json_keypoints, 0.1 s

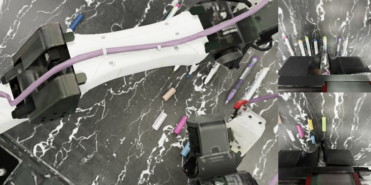R 247 -96 28, 35 2 -94, 0 -100 -2, 10. L 461 -10 44, 47 -4 -88, 2 -100 6, 9. Camera 178 -4 760, 15 12 -98, 58 -82 -2
{"right": {"points": [204.5, -98.6, 140.3, 246.8, -81.5, 28.3, 246.9, -111.3, 27.7]}, "left": {"points": [404.5, -4.6, 150.0, 461.1, -24.4, 45.0, 460.4, 5.0, 43.2]}}

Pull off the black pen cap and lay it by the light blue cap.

{"right": {"points": [204.0, -100.5, 131.5, 248.3, -91.6, 19.8, 248.3, -111.6, 20.0]}, "left": {"points": [401.8, -3.8, 128.3, 456.6, -11.5, 21.4, 456.2, 8.5, 21.6]}}
